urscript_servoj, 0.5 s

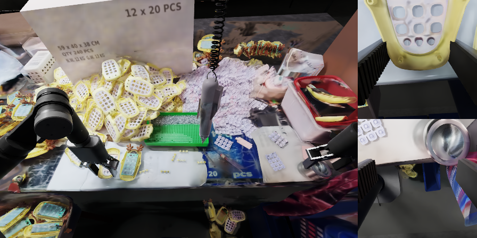R joints -58 62 88 -104 34 136 12, 444 -428 96, -5 -1 -100, -3 -100 1, 75. L joints -122 -82 140 -98 -38 117 -56, 433 256 12, -15 1 -99, -5 -100 -1, 57. Camera 262 -34 597, 57 5 -82, 4 -100 -4
servoj([-1.0070, 1.0873, 1.5365, -1.8099, 0.5923, 2.3698, 0.2162]) # right
rq_move(1) # right
servoj([-2.1294, -1.4369, 2.4351, -1.7056, -0.6718, 2.0443, -0.9720]) # left
rq_move(59) # left

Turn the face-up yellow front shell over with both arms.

rq_move(0) # left
